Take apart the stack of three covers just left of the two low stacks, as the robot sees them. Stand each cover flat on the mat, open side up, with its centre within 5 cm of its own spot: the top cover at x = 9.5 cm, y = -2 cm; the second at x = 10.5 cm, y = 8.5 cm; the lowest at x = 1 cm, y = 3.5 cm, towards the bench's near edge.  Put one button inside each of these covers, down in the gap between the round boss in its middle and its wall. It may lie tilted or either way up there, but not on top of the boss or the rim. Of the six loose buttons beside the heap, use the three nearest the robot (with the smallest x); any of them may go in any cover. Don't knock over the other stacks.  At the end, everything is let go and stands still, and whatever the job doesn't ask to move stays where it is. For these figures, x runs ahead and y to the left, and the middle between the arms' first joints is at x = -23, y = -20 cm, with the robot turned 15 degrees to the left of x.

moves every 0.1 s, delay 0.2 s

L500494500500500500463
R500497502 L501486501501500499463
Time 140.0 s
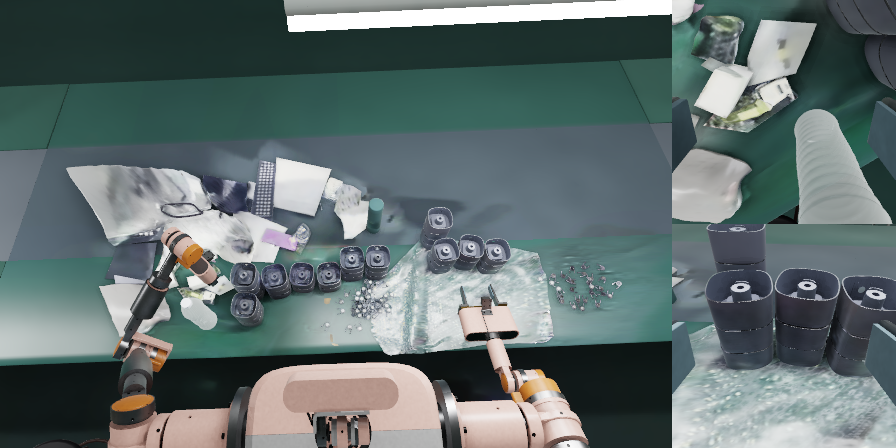C563 R599807344497533594600498504078e618784193 L389808355498600502576503435078e356776293

R500496502 L502483502501500499482
R500497501 L502487502
R501498501 L501493502
R501498501 L502497502
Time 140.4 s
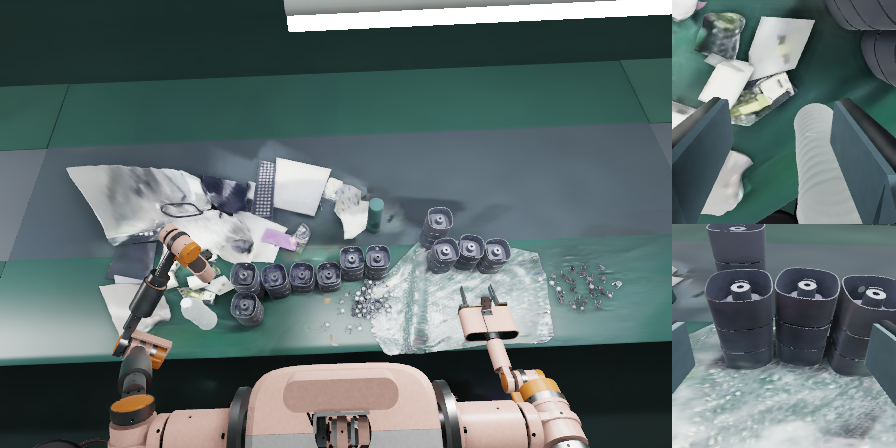C563 R599807344497533594600498504078e618784193 L389804354498600502576502435043e356775294

L502498502
L502498501
L501498501
L501498501
L501499501
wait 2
L512499503500499500500e509500506
L541495508498495498500e530500521
L576487513497492497500e556496537
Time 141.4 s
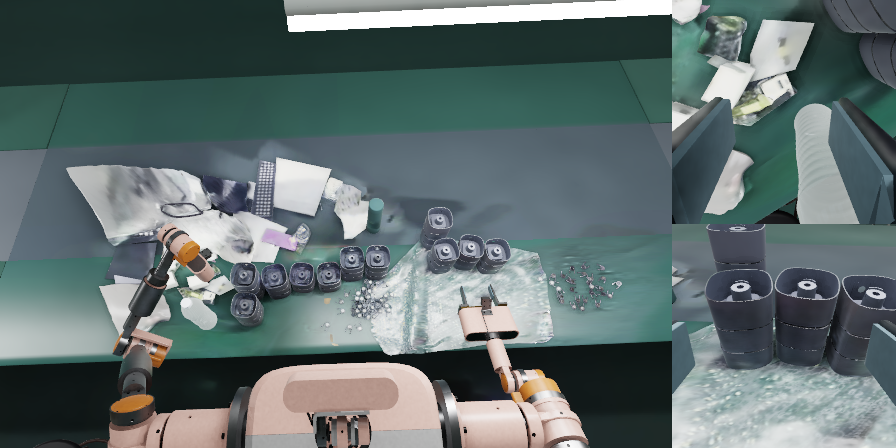C563 R599807344497533594600498504078e618784193 L390803355499600502576502435042e361774298

L600476514498491497500e576489546
L605466510499493499500e582481544
L591464505500495501500e574476535
L561473501501497502500e550481521
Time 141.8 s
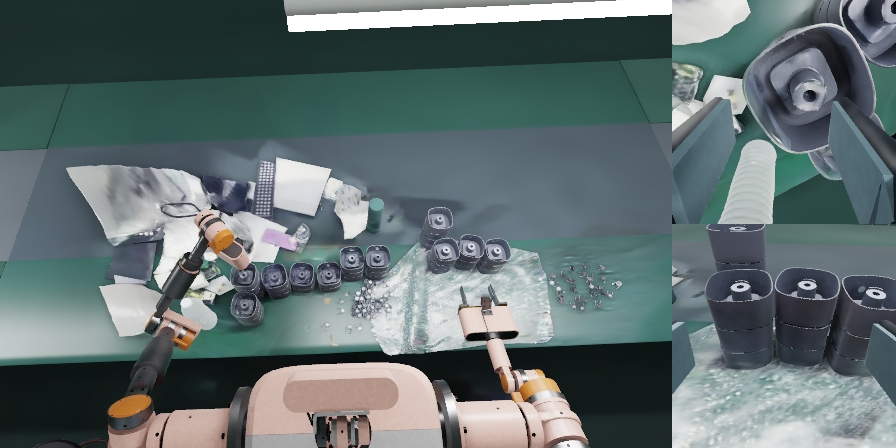C563 R599807344497533594600498504078e618784193 L420796360502600499584498446042e378772309

L526488500e522491508
L506497500
hold
hold
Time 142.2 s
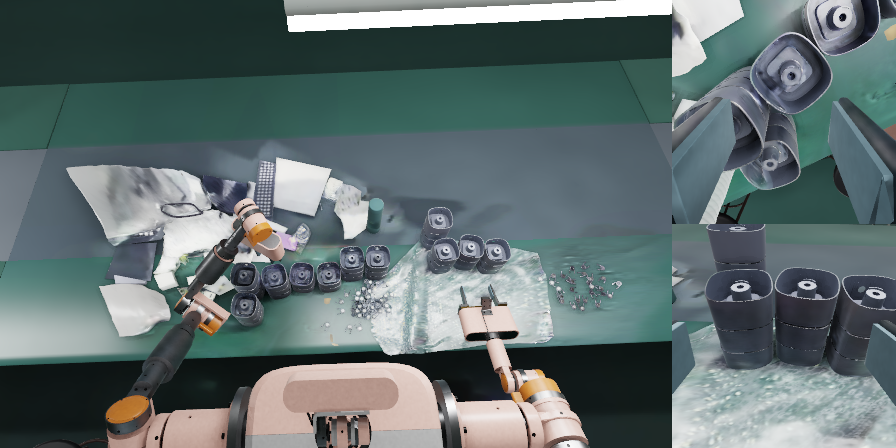C563 R599807344497533594600498504078e618784193 L440788362500600500586500450042e396767318

hold
L501517500500502500500e495508494
L502556497500506499500e484525480
L502586490500508500500e477537468
L499576486499507501500e480531471
L498537490499503501500e491515485
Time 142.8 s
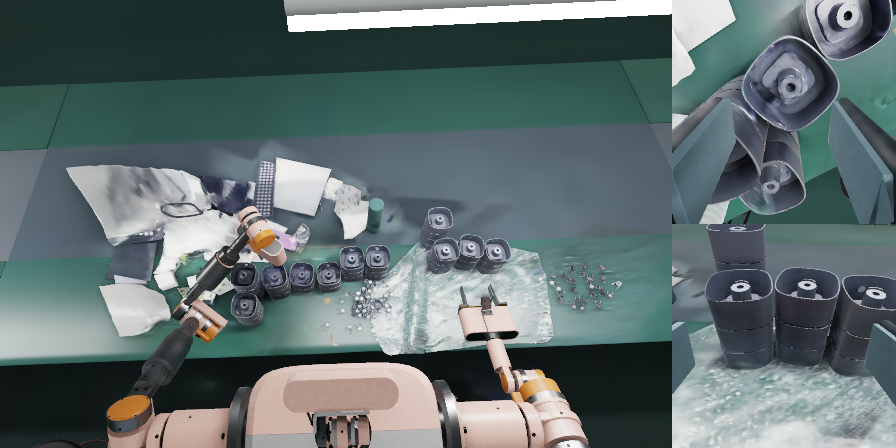C563 R599807344497533594600498504078e618784193 L441801362501600501583500445042e393771314

L498509497
hold
hold
hold
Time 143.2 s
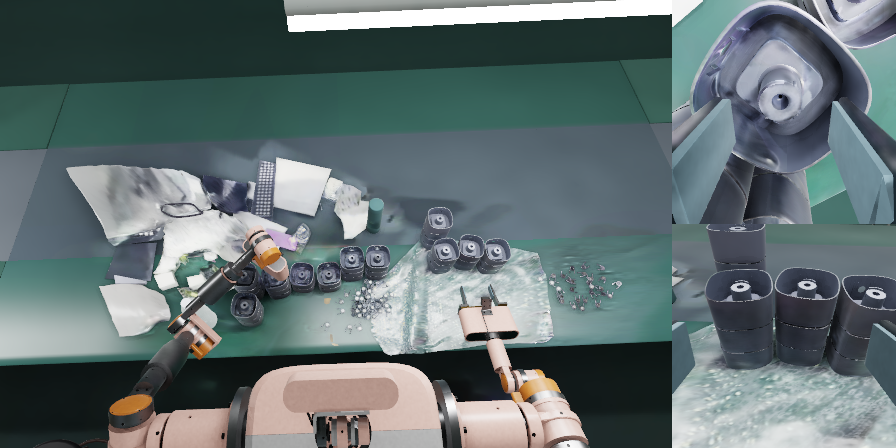C563 R599807344497533594600498504078e618784193 L441816358500600499581500441042e389778307

L500505500
L500509500
L500510500
L500510500
L500509500
L500509500
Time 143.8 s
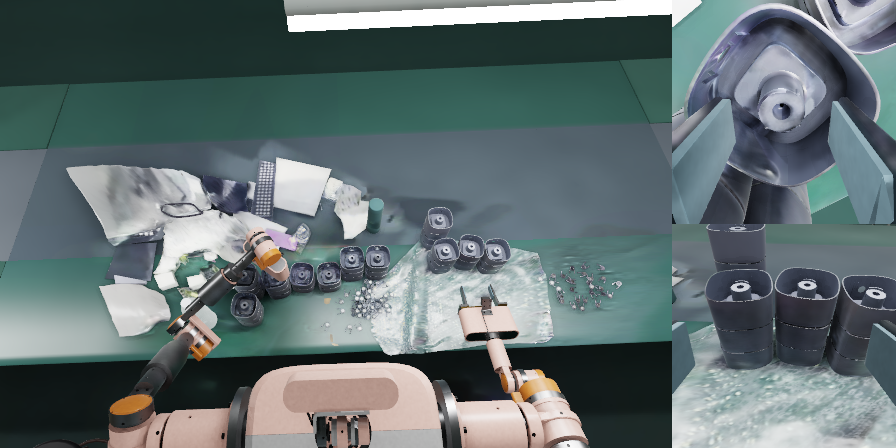C563 R599807344497533594600498504078e618784193 L441819359500600500581500442042e389779306

L500508500
L500507500
L500506500
L500505500
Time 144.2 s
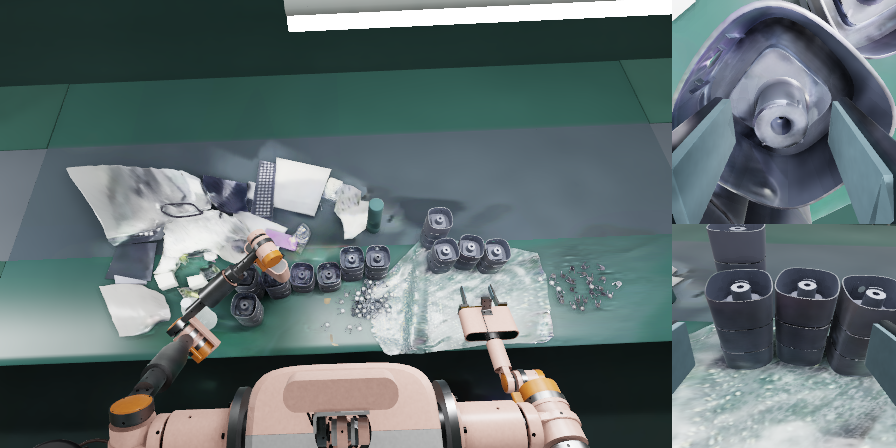C563 R599807344497533594600498504078e618784193 L441822359500600500581500442042e388780306

L500504500
L499503500500500500467
L500501500500501500468
L500500500500500500486
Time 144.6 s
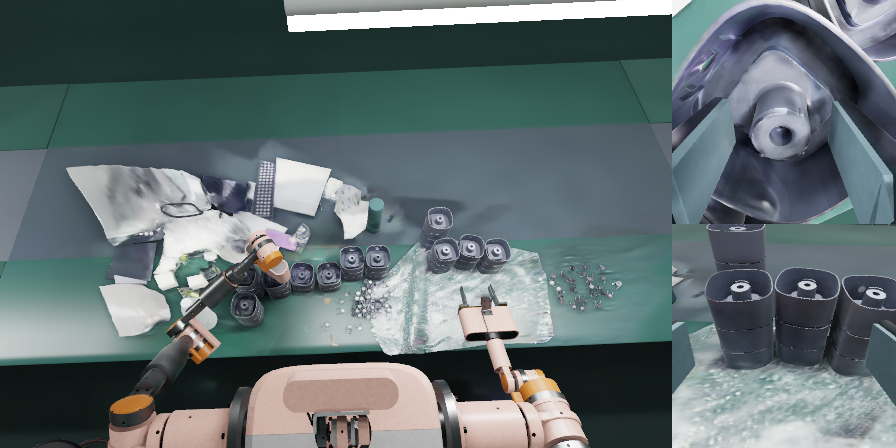C563 R599807344497533594600498504078e618784193 L441823359500600500581500442033e388780305

L500500500500500500487
L500500500500500500487
L500500500500500500487
L503495501
L506490502
L506489502
L504493501
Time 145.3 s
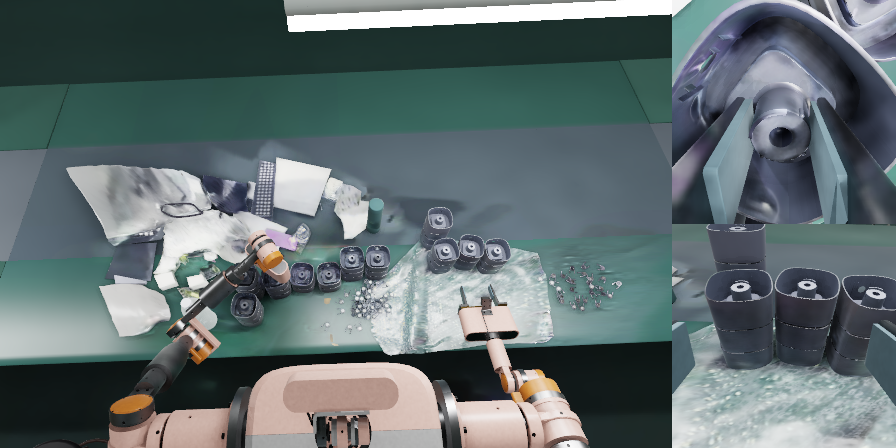C563 R599807344497533594600498504078e618784193 L442822359500600500581500441024e389780305

L501498500
hold
hold
L509500494e505501500
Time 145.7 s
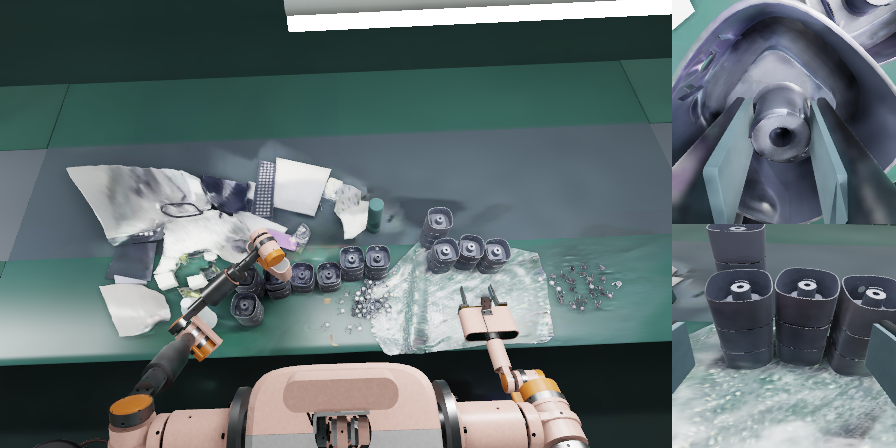C563 R599807344497533594600498504078e618784193 L443821360500600500581500441024e391779307

L530499480e517503500
L551497464499500500490e531504499
L562495454e538505497
L557493456500501500490e536503497
L538493469e525502497
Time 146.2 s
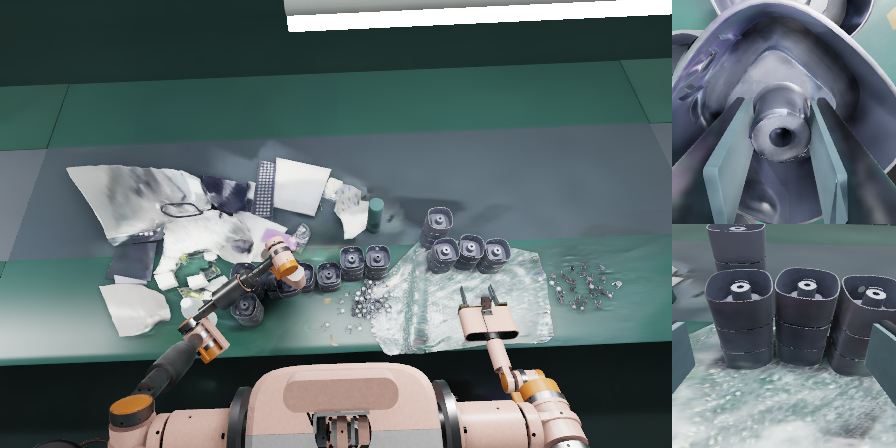C563 R599807344497533594600498504078e618784193 L460820348500600499582500443024e398780306

L516496486e511501498
L503499497
hold
hold
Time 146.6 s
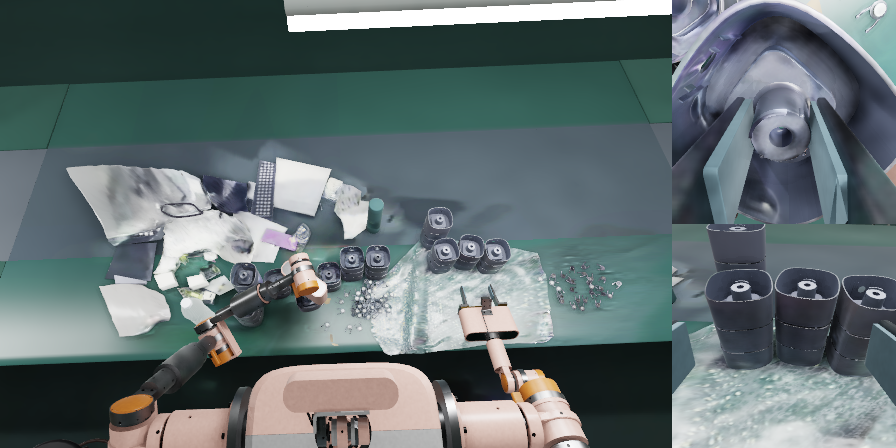C563 R599807344497533594600498504078e618784193 L470818340500600500581500442024e406781306

hold
L502515501500499499490e499507493
L503549502e497519479
L500576499e495527468
L496567496e496523471
L496533495e498511486
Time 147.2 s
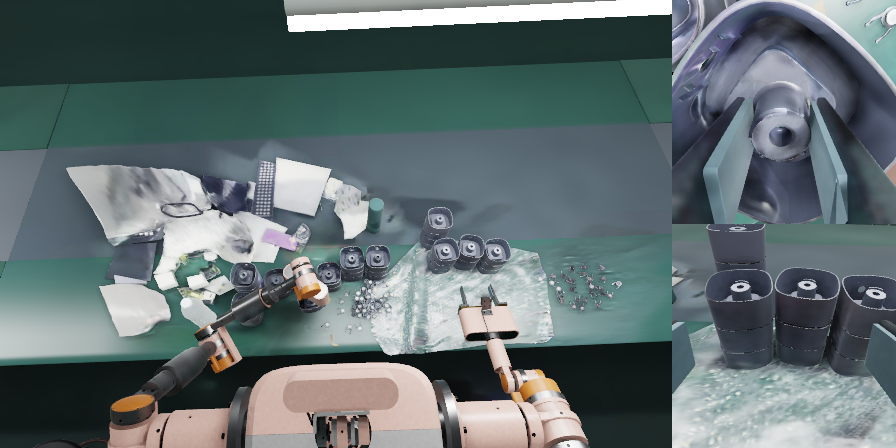C563 R599807344497533594600498504078e618784193 L471830342501600500582499442024e406785302

L498508498
hold
hold
hold
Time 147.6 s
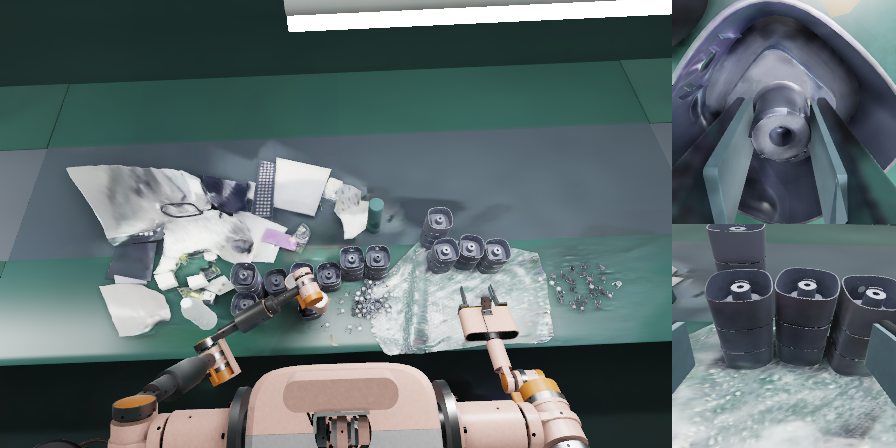C563 R599807344497533594600498504078e618784193 L470843340500600499582499443024e405790295

L500503500
L500505500
L500506500
L500506500
L500504500500500501519e504503495
L499502500500500501519e505503495
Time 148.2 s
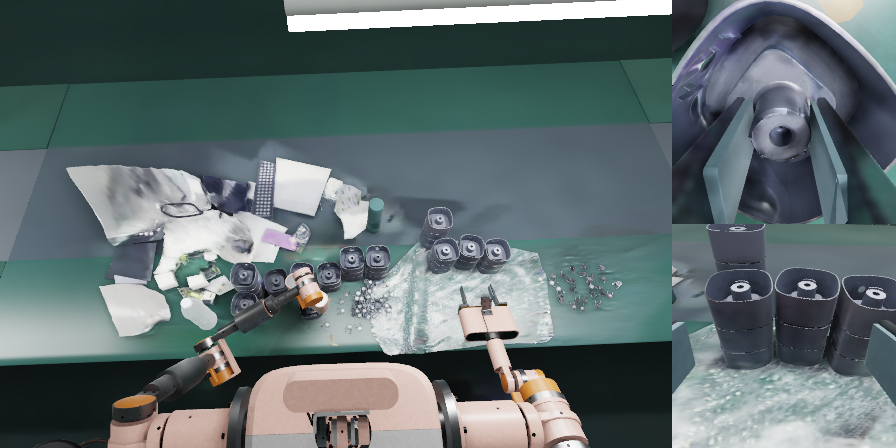C563 R599807344497533594600498504078e618784193 L470844340501600500582499443024e405790295

L500501500500500500508
L500500500
hold
hold
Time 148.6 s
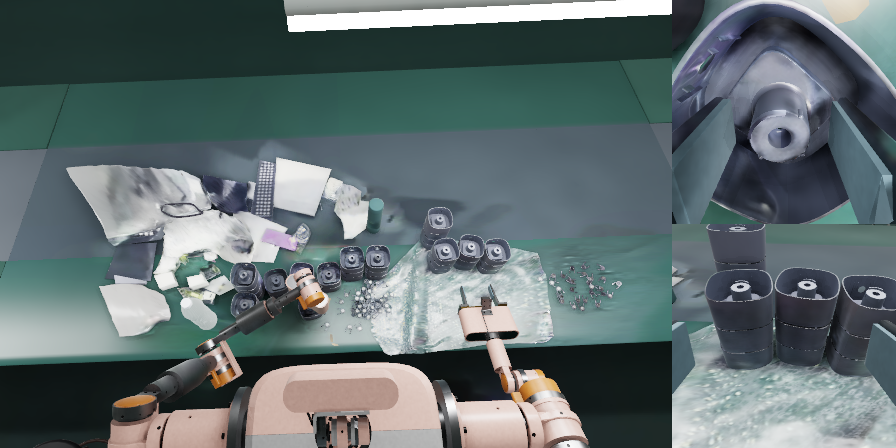C563 R599807344497533594600498504078e618784193 L470845340500600500582500443042e406791294

L500494500
L500488500
L500485500
L500485500
L501485500
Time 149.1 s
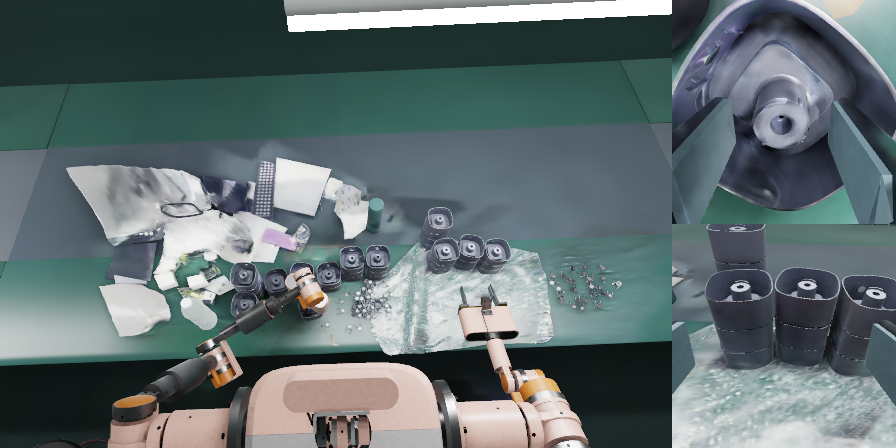C563 R599807344497533594600498504078e618784193 L469843340500600500582500442042e406790294

L501485500
L501490501
L500490501
L500487500
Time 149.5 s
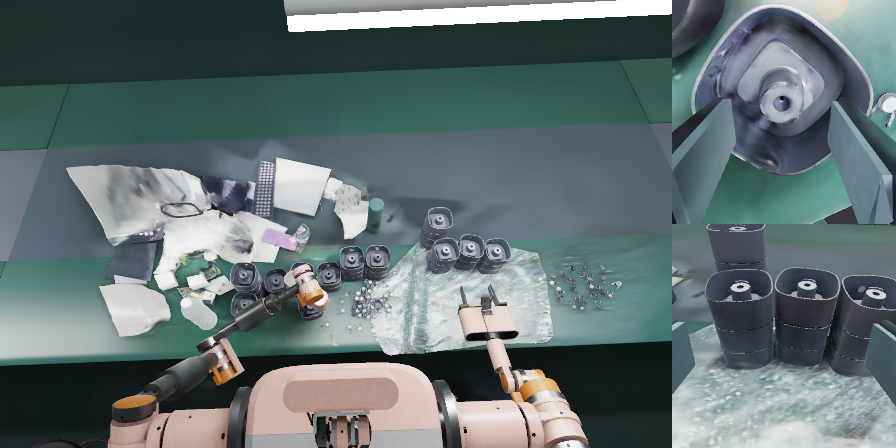C563 R599807344497533594600498504078e618784193 L470837340500600500582500442042e407789296

L501485500
L501485500
L501485500
L500485500
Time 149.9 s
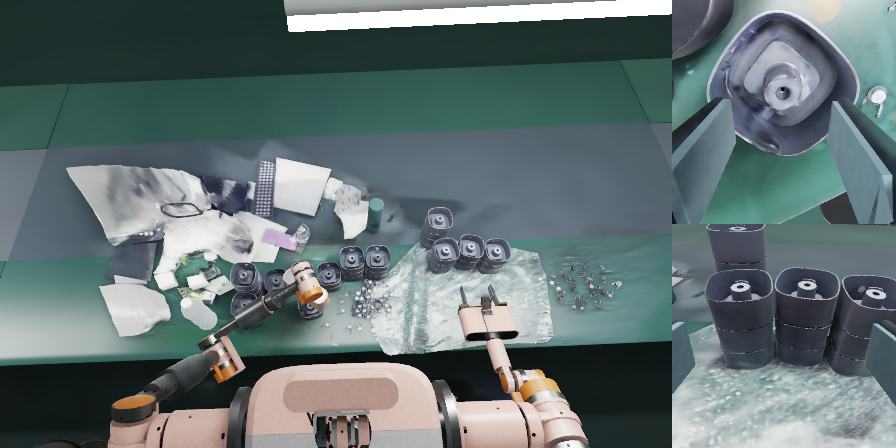C563 R599807344497533594600498504078e618784193 L470832340500600500582500442042e408788297

L500490500
L501496500
hold
hold
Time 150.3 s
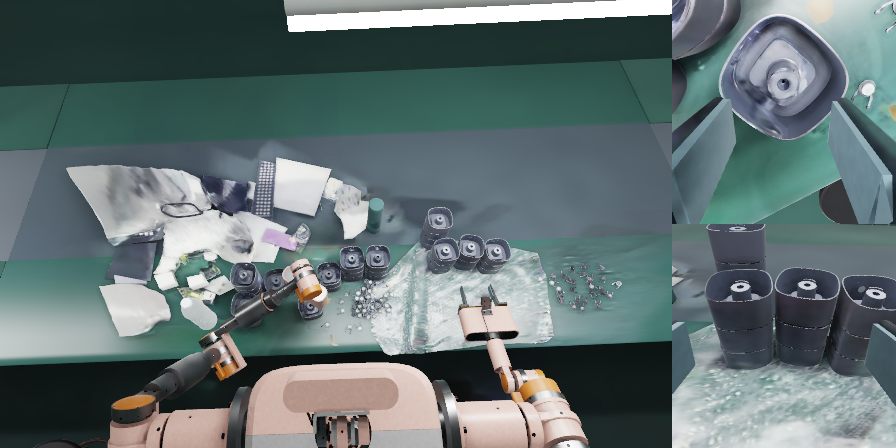C563 R599807344497533594600498504078e618784193 L470828340500600500582500442042e409787298

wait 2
L496500503500502500500e496499502
L486501510500506500500e488497505
L473502519500511501500e478494510
L462500527500514501500e469490513
L455497531500516500500e464487515
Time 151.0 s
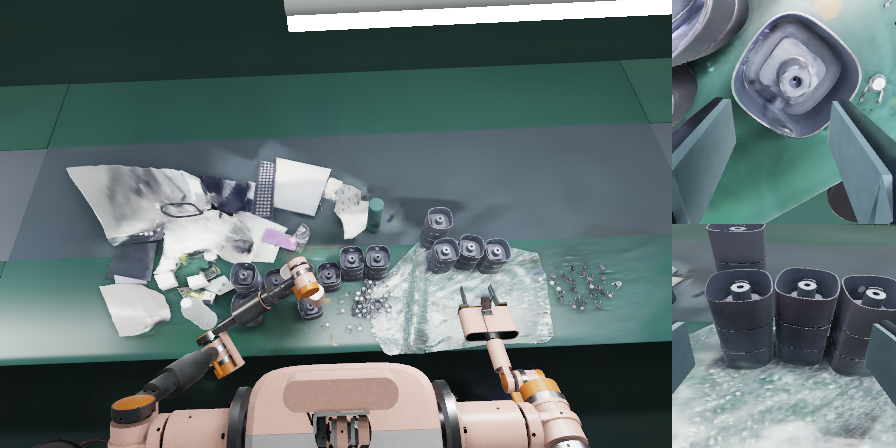C563 R599807344497533594600498504078e618784193 L466828342500600499578500437042e406786300

L453495532500516500500e462485514
L456493530500514500500e466485512
L464492524500511500500e473487509
L477494515501506500500e482491505
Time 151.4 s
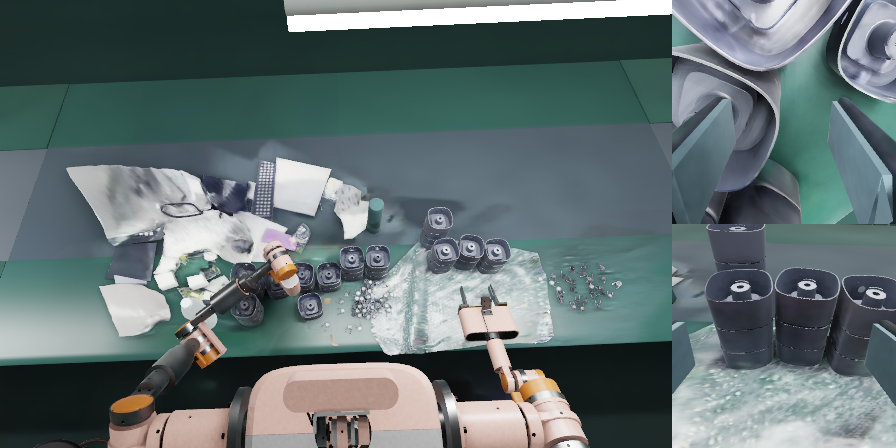C563 R599807344497533594600498504078e618784193 L447826355500600499558499418042e391781304

L490498507e492496502
L498500502
hold
hold
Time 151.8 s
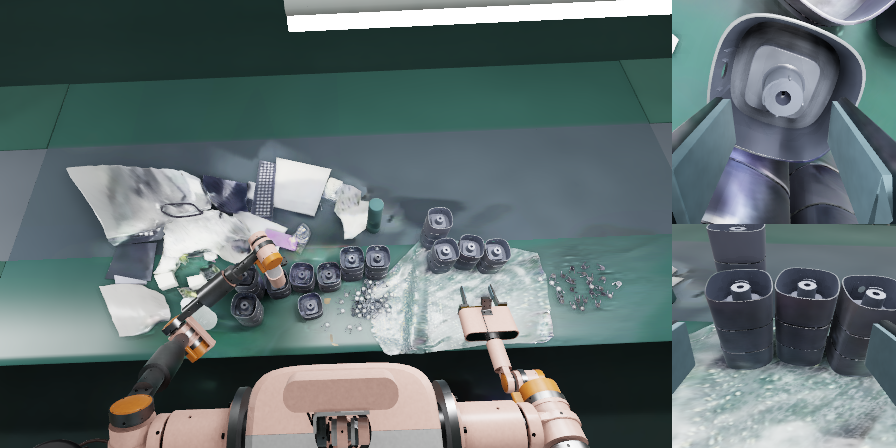C563 R599807344497533594600498504078e618784193 L441824359500600500554500416042e386779306

hold
L500506500
L500512500
L499515500
L499515500
L500515500
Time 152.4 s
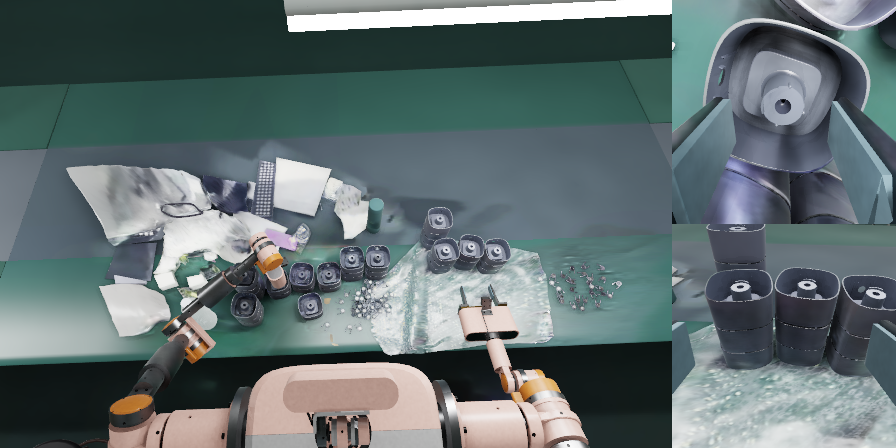C563 R599807344497533594600498504078e618784193 L441828359500600500553500415042e385779305

L500515500
L500515499
L499510499
L499504500500500500468
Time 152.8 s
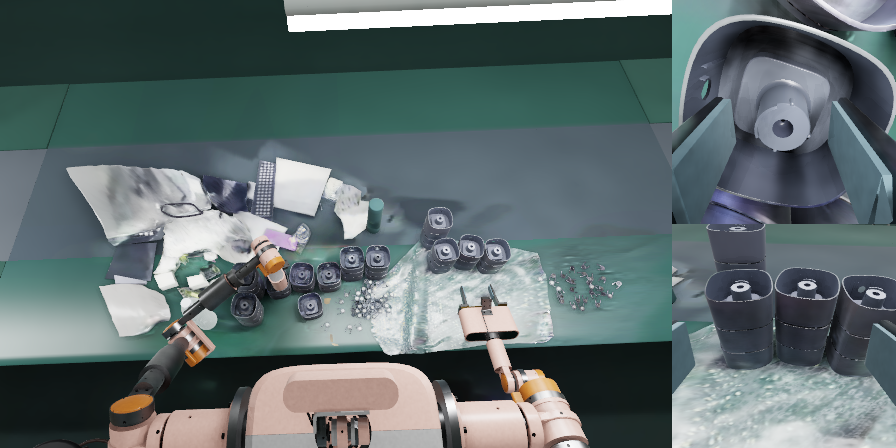C563 R599807344497533594600498504078e618784193 L441834359500600500553500415042e385781304

L499501501500500500468
L500501500500500500486
L500500500500500500488
L500500500500500500488
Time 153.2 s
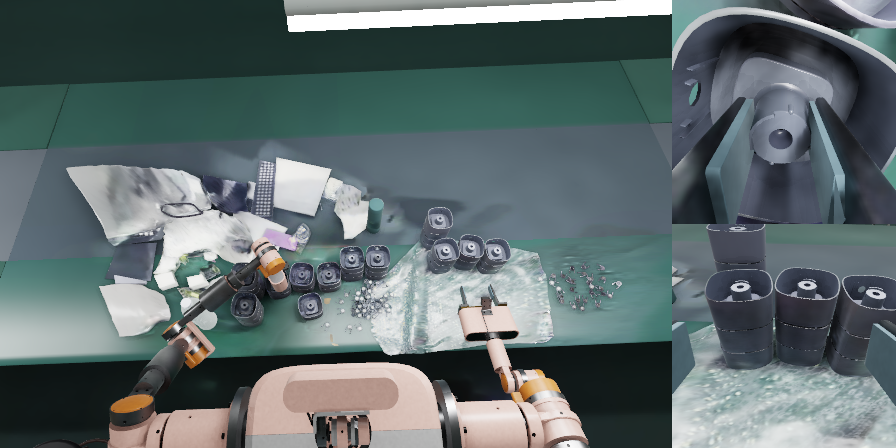C563 R599807344497533594600498504078e618784193 L441835359500600500553500415023e385781303

L500500500500500500488
L500495500
L500490500
L500487501
L501485503
L501485503
L501485503
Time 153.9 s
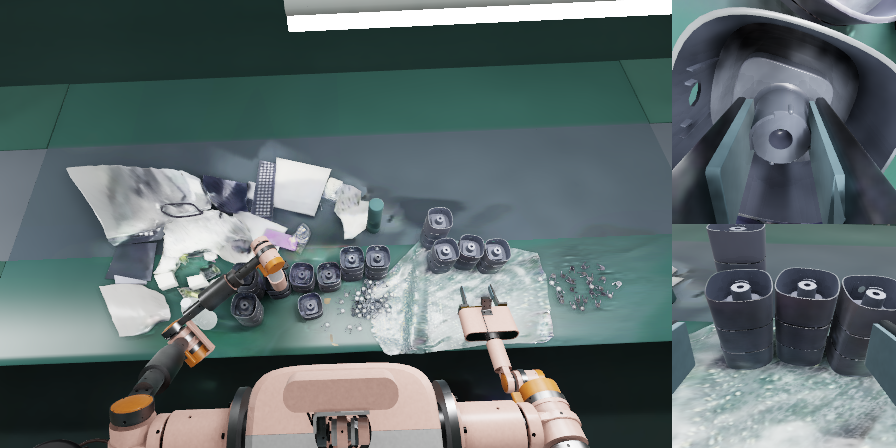C563 R599807344497533594600498504078e618784193 L441832359500600500553500415023e385780304

L501485503
L502484503
L501484502
L501486502
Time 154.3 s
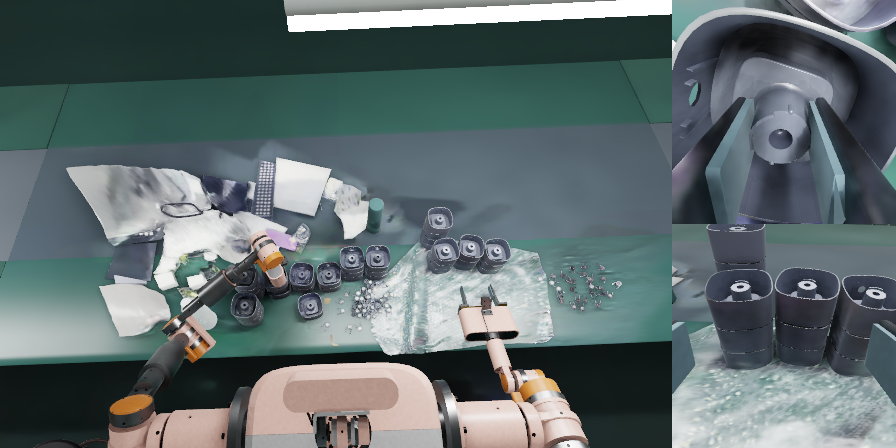C563 R599807344497533594600498504078e618784193 L441826360500600500553500415023e386778306

L501492502
L501497501
hold
hold
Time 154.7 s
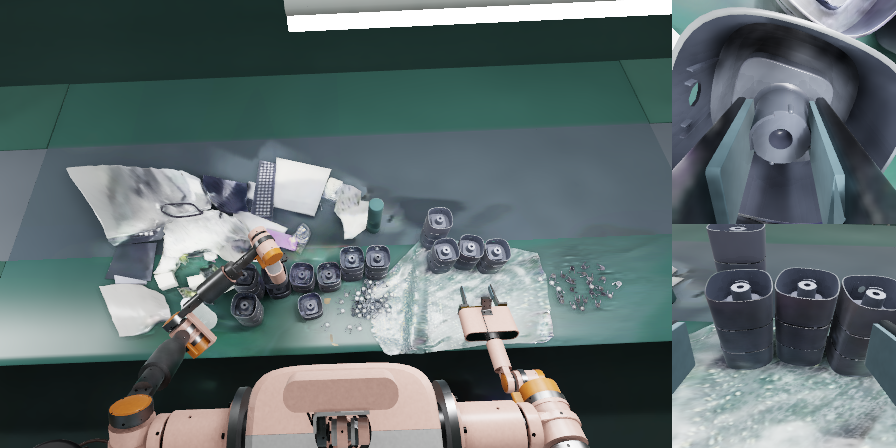C563 R599807344497533594600498504078e618784193 L441822361500600500553500415023e387777308

hold
L502500492e500503498
L506499474e501510491
L510496454e502517483
L510495443e503521478
L508494446e503519479
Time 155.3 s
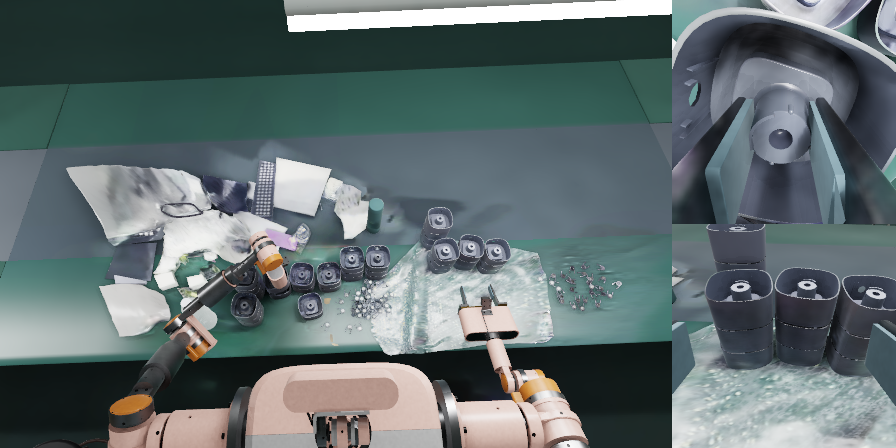C563 R599807344497533594600498504078e618784193 L443820354500600500554500416023e387779306

L505495462e502513485
L502498483e501505494
L500500496
hold
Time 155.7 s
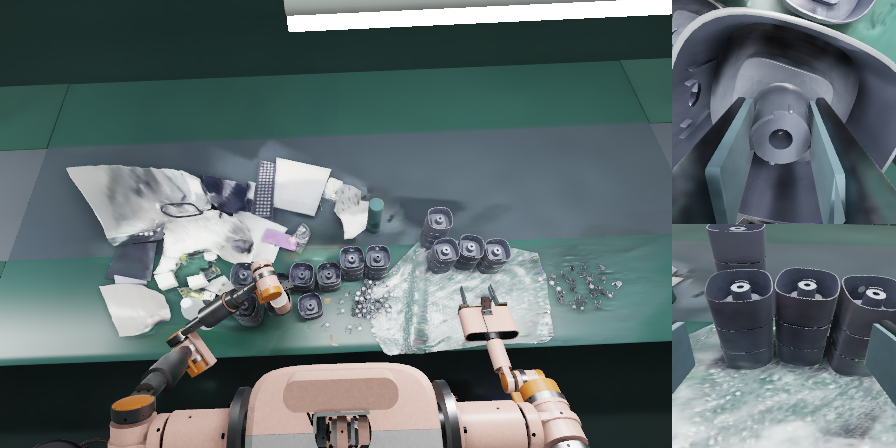C563 R599807344497533594600498504078e618784193 L447818336500600500553500415023e387785299

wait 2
L502515501e499504495
L503548502499499500490e494513481
L500575499e491520469
L495567496499500501490e491517472
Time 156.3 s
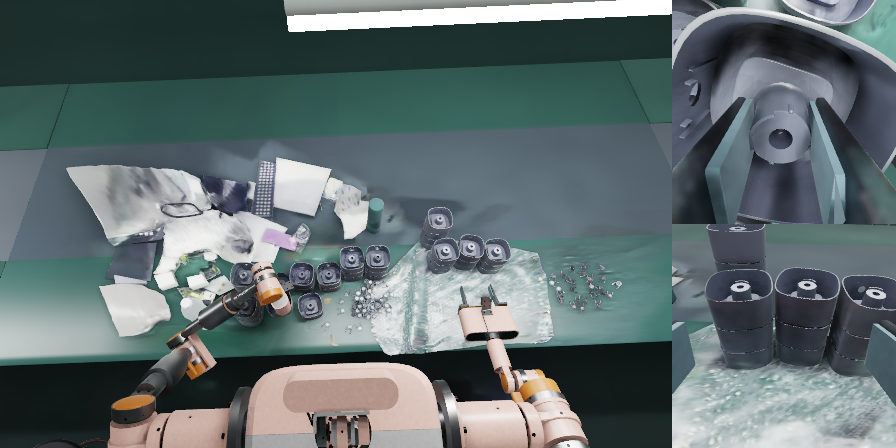C563 R599807344497533594600498504078e618784193 L447823337501600500553500415023e387787297

L496534496e495508485
L499509498
hold
hold
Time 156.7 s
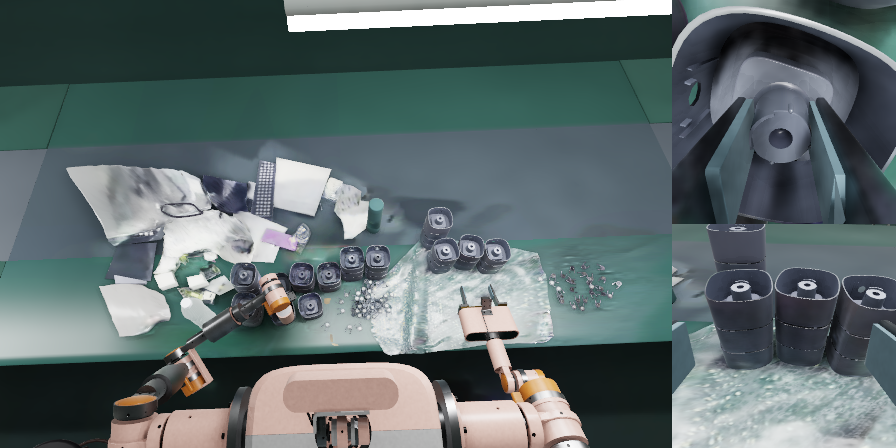C563 R599807344497533594600498504078e618784193 L446843335500600499553499415023e385792288

hold
L500502500
L500505500
L500506500
L500506500e507507489
L499504499500500500519e507507490
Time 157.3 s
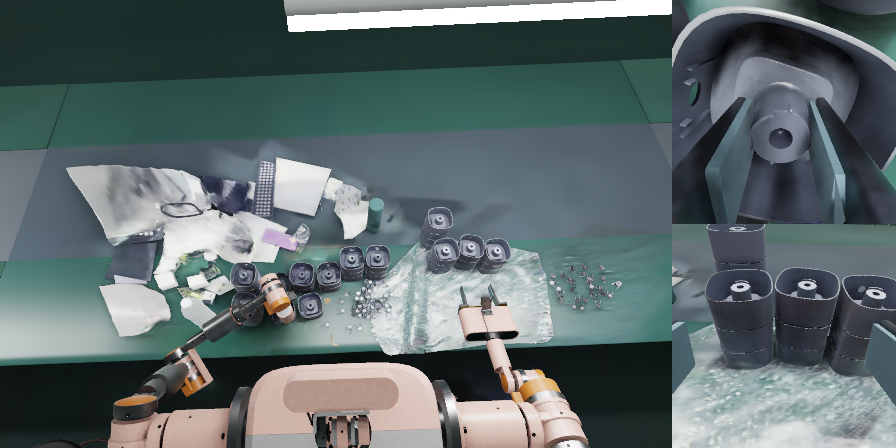C563 R599807344497533594600498504078e618784193 L447844336500600499553499415023e385793288

L500502498500499500519
L500500499500500500509
hold
hold
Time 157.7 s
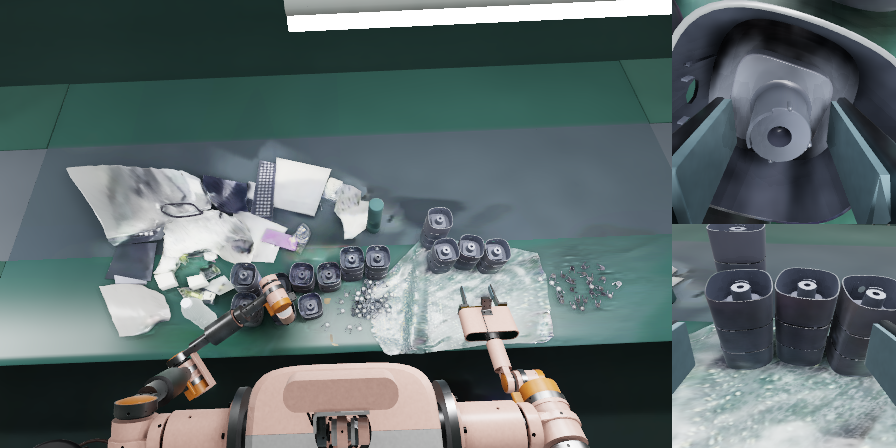C563 R599807344497533594600498504078e618784193 L446846336500600500553500415041e387794286

hold
L500494500
L500488500
L501485501
L501485501e508501500
L501485500e509502499
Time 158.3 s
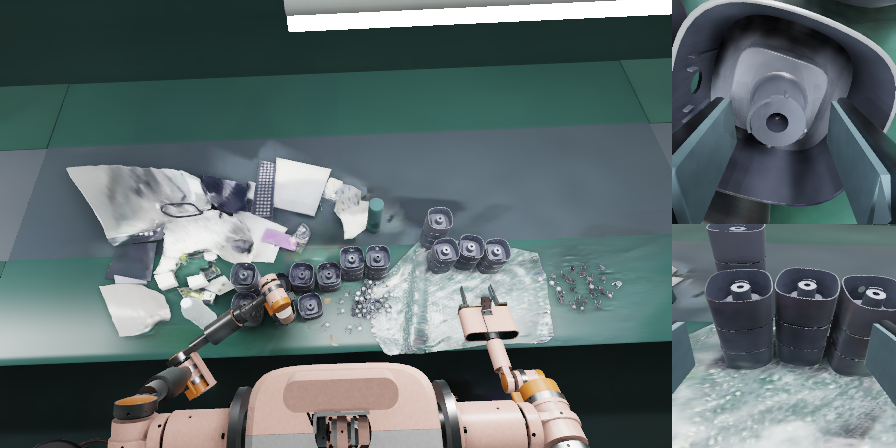C563 R599807344497533594600498504078e618784193 L446842336500600499553499415041e387794286

L501488500
L500488500
L500486500
L501485501
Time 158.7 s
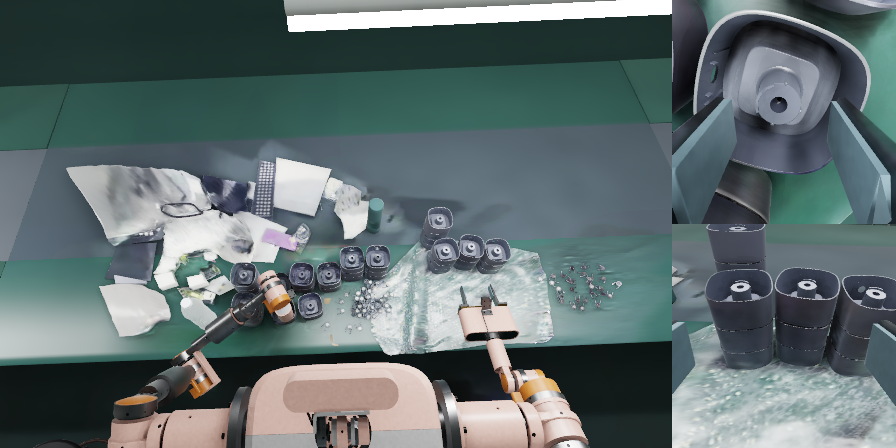C563 R599807344497533594600498504078e618784193 L446837336500600499553499415041e389794287

L501485501
L500485500
L500488500
L501494501
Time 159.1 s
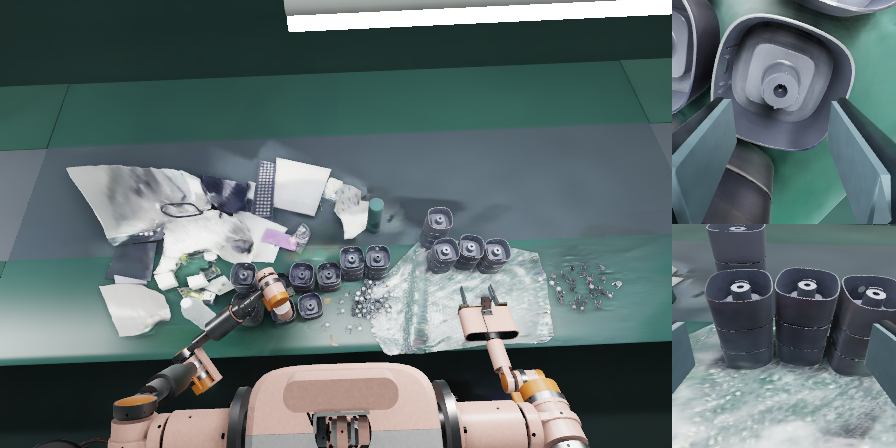C563 R599807344497533594600498504078e618784193 L446831336500600499553499415041e391793289

L501498501
hold
hold
hold
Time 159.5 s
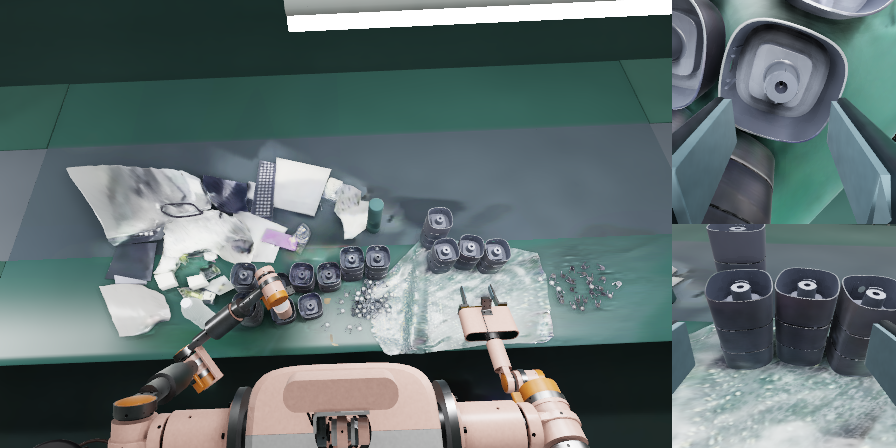C563 R599807344497533594600498504078e618784193 L447829336500600499553499415041e391792291

L497499515e500495508
L491493547500500501500e502482526
L485486571e503471540
L487485561501498499500e502473534
L493492529e500487516
L498497507
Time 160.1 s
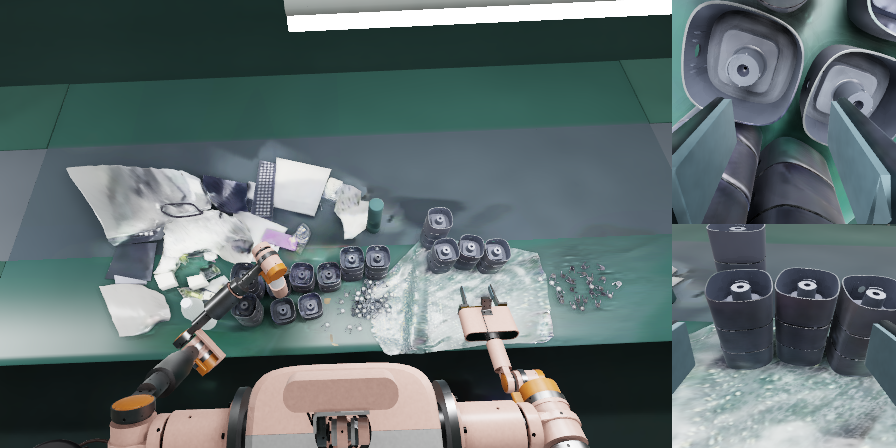C563 R599807344497533594600498504078e618784193 L441825357500600500554500416041e392785300

hold
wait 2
L501514500e499502497
L501538500e497508490
L499544499e496510488
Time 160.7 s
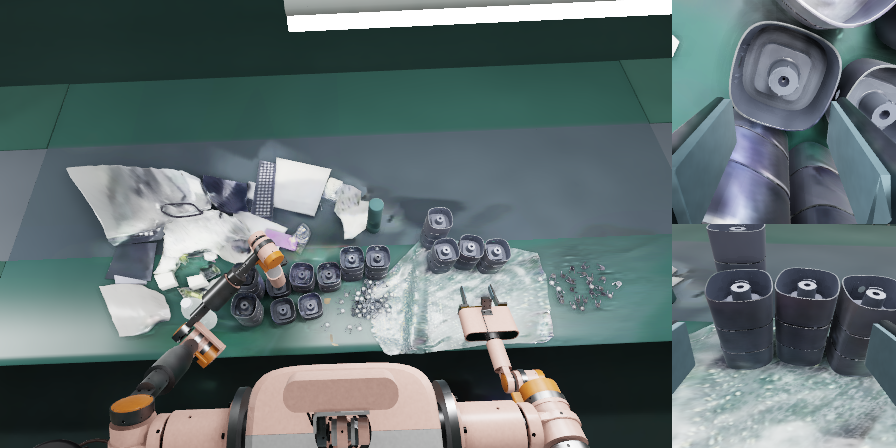C563 R599807344497533594600498504078e618784193 L441826359501600500554500416041e391784302

L498525498e498505493
L499507499
L500500500
hold
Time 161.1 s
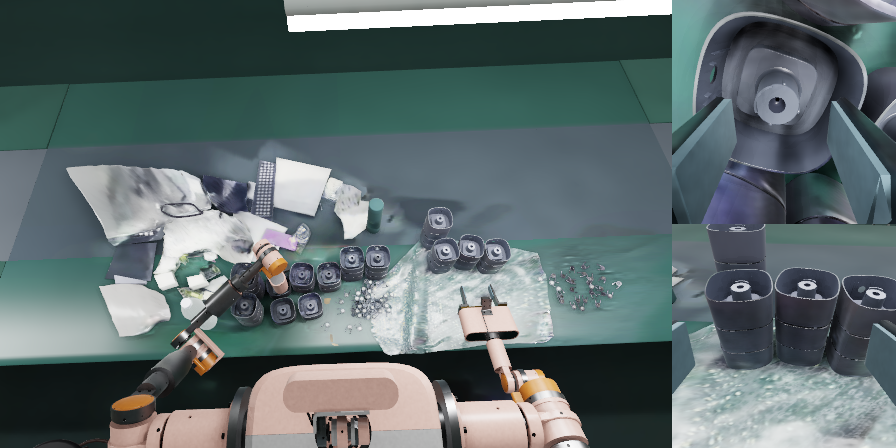C563 R599807344497533594600498504078e618784193 L441838358500600499554499416041e390786299

hold
L499506501
L500512501
L500515501
L499515500
L499515500
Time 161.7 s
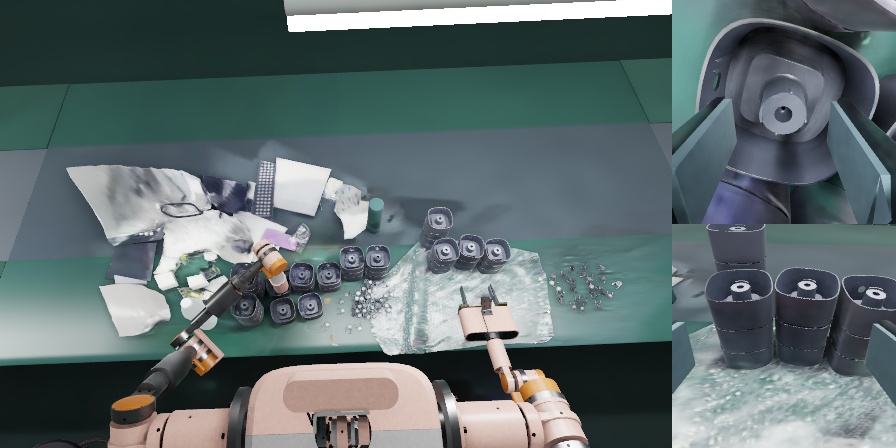C563 R599807344497533594600498504078e618784193 L441840359501600500554499416041e390786298

L499511500
L500505499500500501468
L500501499500500501468
L500500500500500500486
